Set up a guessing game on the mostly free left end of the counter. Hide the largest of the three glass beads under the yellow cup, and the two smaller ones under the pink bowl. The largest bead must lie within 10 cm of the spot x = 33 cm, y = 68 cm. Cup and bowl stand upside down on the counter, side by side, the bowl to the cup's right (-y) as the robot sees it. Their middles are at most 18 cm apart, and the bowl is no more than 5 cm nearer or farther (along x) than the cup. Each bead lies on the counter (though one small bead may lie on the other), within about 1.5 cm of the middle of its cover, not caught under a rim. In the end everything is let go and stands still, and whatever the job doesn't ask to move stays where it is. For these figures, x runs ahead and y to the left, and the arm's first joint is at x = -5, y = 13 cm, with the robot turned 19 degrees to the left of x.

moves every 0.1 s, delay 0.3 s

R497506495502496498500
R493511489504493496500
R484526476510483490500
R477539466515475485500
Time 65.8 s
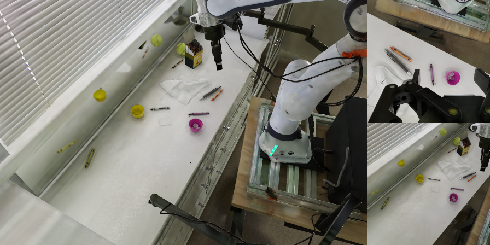C551 R535691472522594476497476403088e621602431

R470551458519468481500
R466558454521465479500
R464560454522464479500
R463560456522464479500
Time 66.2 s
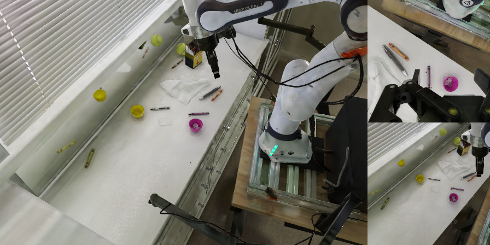C551 R530699462536593491515485402088e613601432

R460557457522465479500
R456555457522465479500
R454554457521466479500
R456552457521468479500
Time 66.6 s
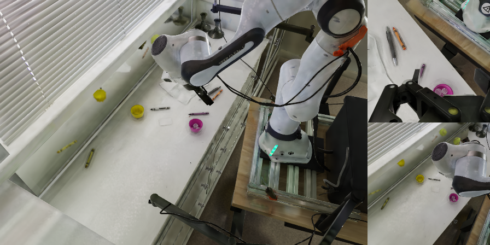C551 R522716447551581528550498413088e590601430

R463541466518475482500
R469531474515481486500
R478517487510490492500
R484504497506496496500
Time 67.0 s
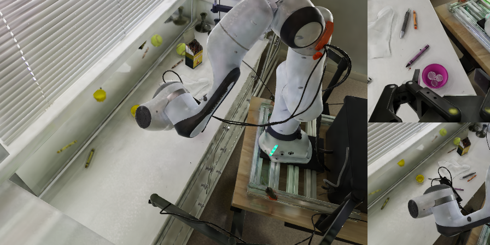C551 R512732433549563560577500436088e564608424

R490496502504499499500
R493492504503500500500
R496492504
R497493504
